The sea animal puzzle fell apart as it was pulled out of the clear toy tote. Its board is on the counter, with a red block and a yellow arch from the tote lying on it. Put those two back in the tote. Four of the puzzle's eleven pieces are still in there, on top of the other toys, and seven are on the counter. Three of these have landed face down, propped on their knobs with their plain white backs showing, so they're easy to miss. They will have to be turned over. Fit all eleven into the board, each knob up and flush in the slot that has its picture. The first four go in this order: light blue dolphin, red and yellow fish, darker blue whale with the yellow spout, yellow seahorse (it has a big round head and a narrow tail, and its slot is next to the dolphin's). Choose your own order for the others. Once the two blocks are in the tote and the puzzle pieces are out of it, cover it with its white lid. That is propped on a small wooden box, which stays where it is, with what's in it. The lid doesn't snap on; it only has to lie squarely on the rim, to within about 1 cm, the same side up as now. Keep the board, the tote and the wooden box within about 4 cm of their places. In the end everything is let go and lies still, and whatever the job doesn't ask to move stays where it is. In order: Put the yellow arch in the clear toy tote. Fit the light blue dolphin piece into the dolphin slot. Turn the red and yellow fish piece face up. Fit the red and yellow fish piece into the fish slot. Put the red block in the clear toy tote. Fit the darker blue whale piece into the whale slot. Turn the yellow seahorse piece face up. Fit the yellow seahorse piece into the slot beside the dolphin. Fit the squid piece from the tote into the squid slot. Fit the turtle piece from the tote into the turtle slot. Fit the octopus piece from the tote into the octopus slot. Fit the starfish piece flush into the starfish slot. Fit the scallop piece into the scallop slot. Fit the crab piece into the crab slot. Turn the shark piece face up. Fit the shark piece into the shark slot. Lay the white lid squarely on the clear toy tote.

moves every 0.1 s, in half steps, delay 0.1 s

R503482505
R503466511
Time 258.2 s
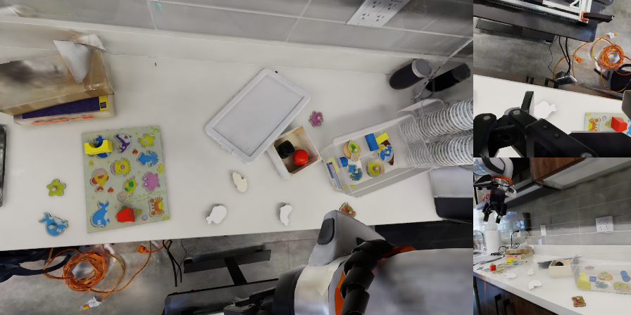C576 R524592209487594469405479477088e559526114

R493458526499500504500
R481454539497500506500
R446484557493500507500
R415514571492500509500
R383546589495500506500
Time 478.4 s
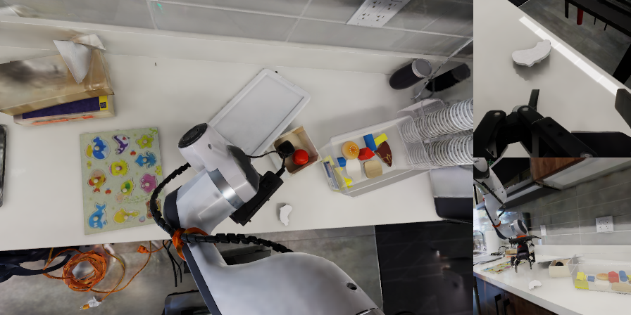C576 R546661237560567456436507423080e540537183

R594494485473454482500
R568494483479466487505
R550492483484474491500
R527492484487484496500
R515494484492490500500
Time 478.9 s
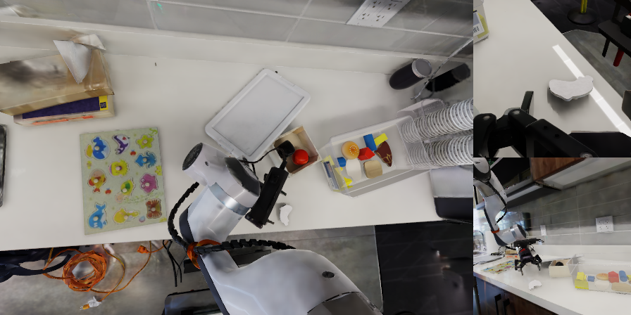C576 R561661238577554465457503410088e540537184

R506494484493494502500
R503494484495496503500
R502492486495496503500
R502492486495496503500
R504492487
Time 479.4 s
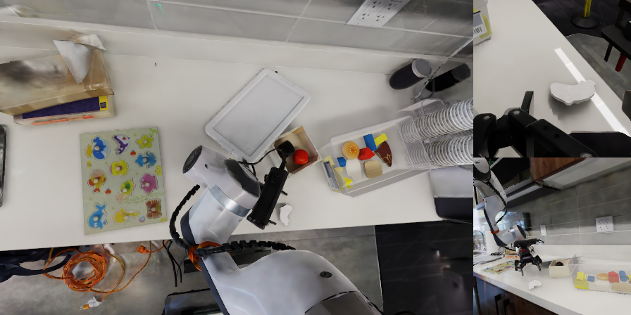C576 R562661237578553466459501409088e540537184

R502492489
R501494493
R500496497
hold
hold
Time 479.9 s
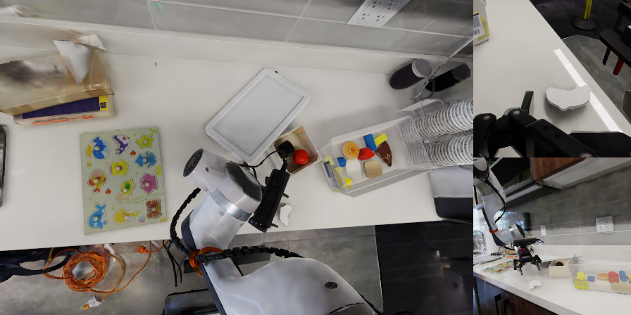C576 R562659235578553466461500408088e541536182

R499506501
R499506501
R499506501
R499506501
R499506501
R499506501
R499506501
R507518498500496500500
R517530493500494500500
R535546485501488499500
R549556482500484497500
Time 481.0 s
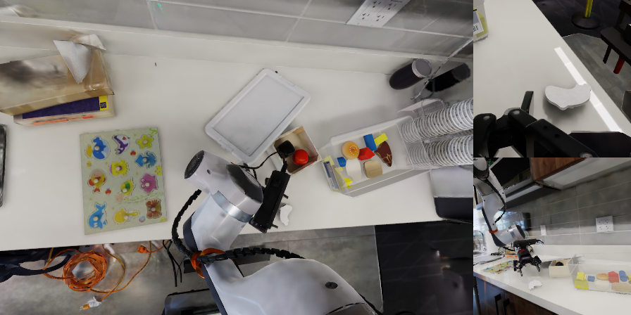C576 R563662235578554467462499408088e541536182

R550552483503488497500
R546544485503494497500
R538532491
R534524495
R524516500
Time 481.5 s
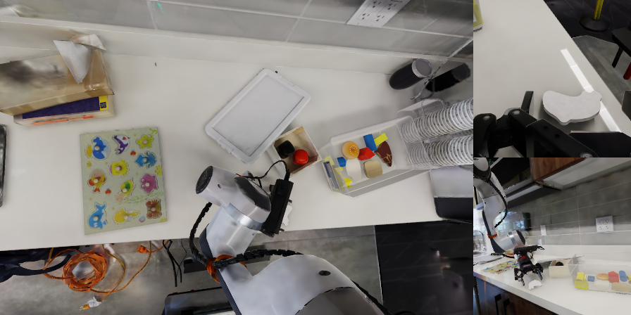C576 R570670231580553471467498406088e541537184

R514510502
R509504502
R506502505
R506502505
R506502505
